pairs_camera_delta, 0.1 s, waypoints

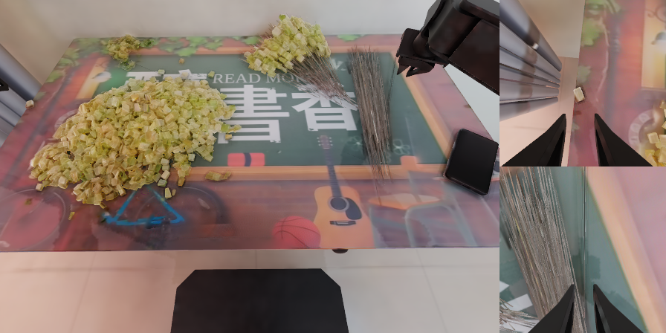R 391 -241 560, 14 19 97, 92 33 -20, 19. L -593 -186 518, -5 -3 100, 99 -10 5, 29. Base. Camera 441, -1 -50 -87

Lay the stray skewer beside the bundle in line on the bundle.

R: position x=+2 y=-3 z=+2 rotation rx=+1.0 ry=+0.1 rz=-0.8 grip=+1 | L: position x=+1 y=+0 z=-1 rotation rx=+0.1 ry=+0.1 rz=+0.0 grip=+1 | base forward=+0 left=+0 turn_left=+0.0
